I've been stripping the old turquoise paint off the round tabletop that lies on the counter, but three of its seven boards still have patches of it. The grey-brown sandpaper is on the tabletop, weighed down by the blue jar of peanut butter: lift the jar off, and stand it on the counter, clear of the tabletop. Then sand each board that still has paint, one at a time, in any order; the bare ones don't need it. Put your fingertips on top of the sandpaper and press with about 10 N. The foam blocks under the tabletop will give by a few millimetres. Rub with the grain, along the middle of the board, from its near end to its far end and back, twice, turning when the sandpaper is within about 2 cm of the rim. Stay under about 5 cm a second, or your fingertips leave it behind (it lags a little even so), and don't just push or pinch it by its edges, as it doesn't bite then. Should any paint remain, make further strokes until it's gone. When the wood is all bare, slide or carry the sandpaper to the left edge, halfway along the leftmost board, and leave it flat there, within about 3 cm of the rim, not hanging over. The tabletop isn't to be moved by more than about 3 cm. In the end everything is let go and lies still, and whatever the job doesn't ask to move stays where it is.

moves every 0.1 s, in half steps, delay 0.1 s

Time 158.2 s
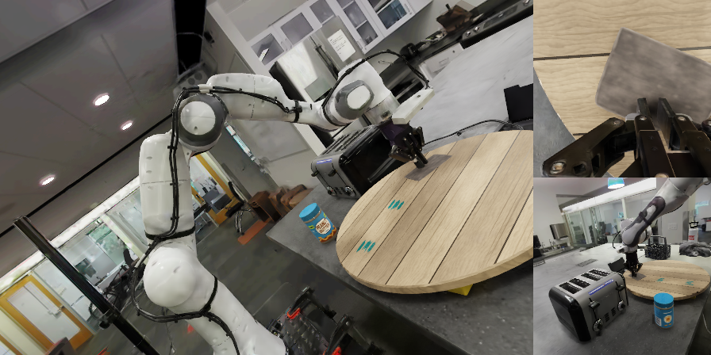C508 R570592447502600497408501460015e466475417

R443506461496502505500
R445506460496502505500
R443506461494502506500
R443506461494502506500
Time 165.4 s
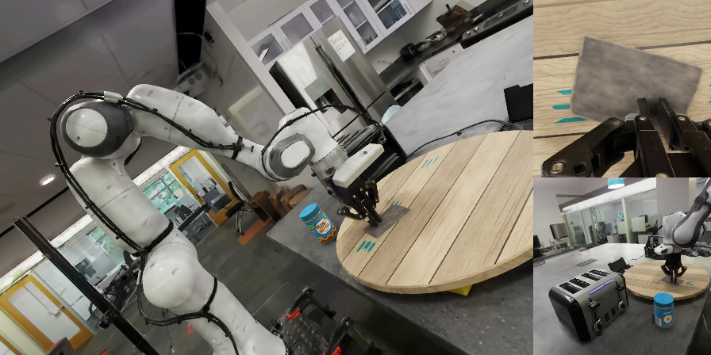C508 R516592419502600496407500463015e429450402

R450506462497496506500
R449506463497496506500
R449506463497496506500
R449508463497496506500
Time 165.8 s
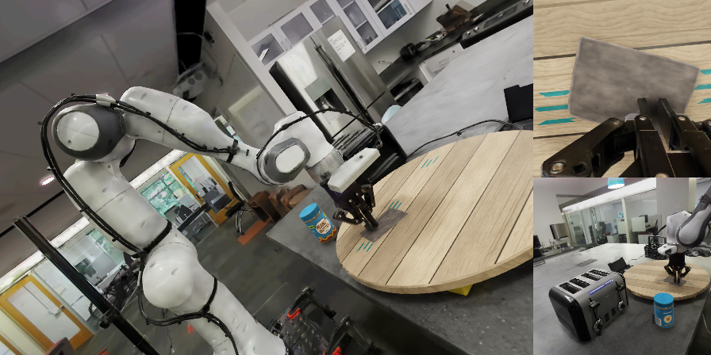C508 R512592417502600496407500463015e426449400

R449508463497496506500
R449506463497496506500
R448506461497496506500
R448506461497494506500
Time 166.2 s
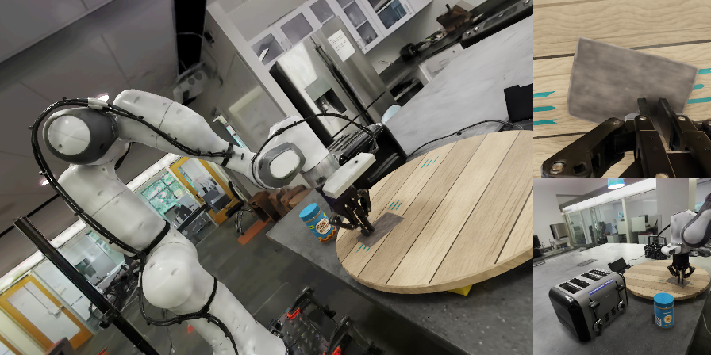C508 R508592415502600496407500463015e422449399

R448506461497494506500
R449506463497496506500
R449506463497496506500
R449506463497496506500
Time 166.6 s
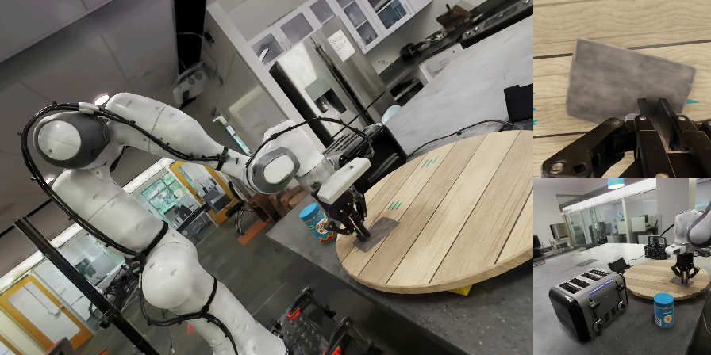C508 R504592413502600496407500463015e419448398

R449506463497496506500
R449506463497496506500
R449506463497496506500
R449506463497496506500
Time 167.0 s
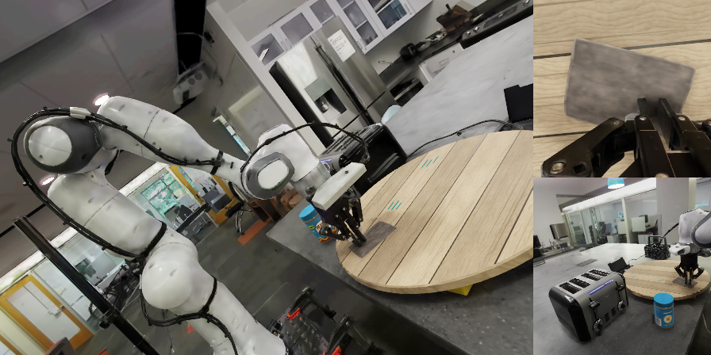C508 R500592411502600496407500463015e416448396

R448506461497496506500
R455506466497496506500
R458506467497496506500
R459506468497496506500
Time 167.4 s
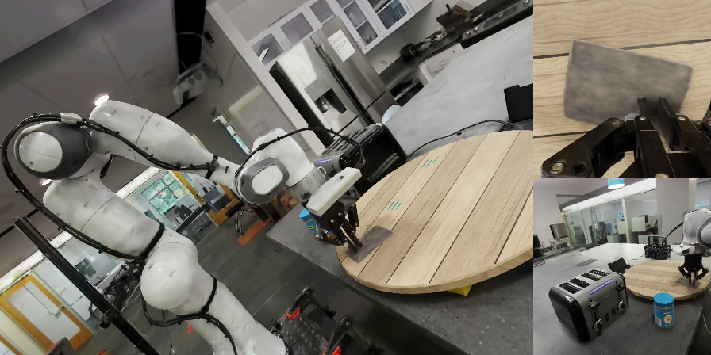C508 R496592409502600496407500463015e412447395

R460506467497496506500
R471506473497496506500
R481506479497496506500
R490506483497496506500
